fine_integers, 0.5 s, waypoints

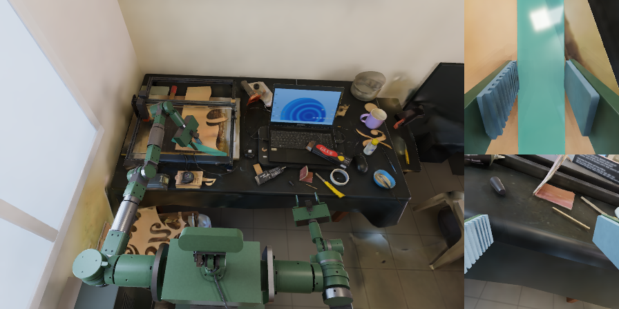R 401 -408 24, 93 -1 -36, 10 -95 29, 86. L 674 150 35, -13 -41 -90, -95 32 0, 38. Camera -133 -45 1214, 54 0 -84, 3 -100 2
40054,-40797,2402,24220,3632,16561,8574,67355,14977,3521,16142,-22402,3691,3800

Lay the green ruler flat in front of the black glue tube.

40049,-40800,2389,24218,3643,16551,8574,67594,16058,5347,16152,-22403,3721,2638
